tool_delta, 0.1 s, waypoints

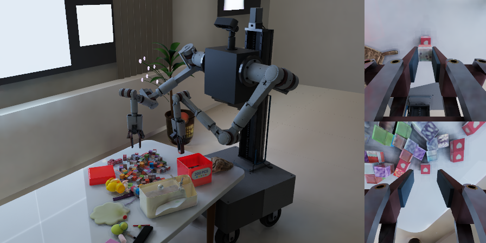R -271 843 1893, 0 100 0, -100 0 5, 37. L -7 846 1834, 9 99 5, -56 1 83, 19. Camera 915, 0 34 94, 100 0 0

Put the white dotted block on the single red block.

R500500500500500500501 L501501505499501499497
